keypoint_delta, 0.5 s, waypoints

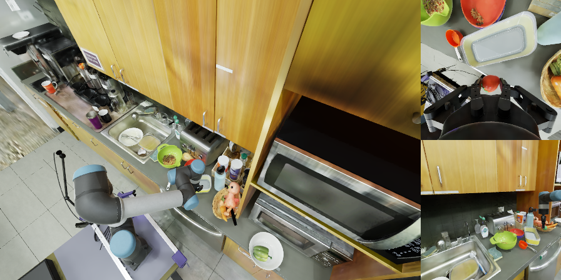R -127 1170 535, -22 97 -2, 95 21 -23, 44. Camera 1316, 0 78 63, 100 0 0

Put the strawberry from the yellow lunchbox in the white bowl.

R626473332571517502492494510
